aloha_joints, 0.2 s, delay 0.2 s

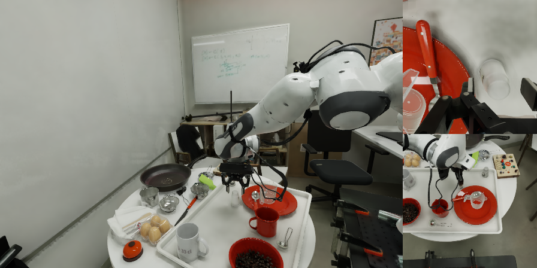R joints 42 61 -51 -104 65 130 34, 615 -56 77, 0 2 -100, 97 24 0, 62. Camera 315 732 595, 50 -83 -26, -86 -51 -5
[0.736, 1.067, -0.898, -1.817, 1.140, 2.266, 0.592, 0.70]

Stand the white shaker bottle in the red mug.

[0.736, 1.096, -0.899, -1.798, 1.138, 2.273, 0.605, 0.21]
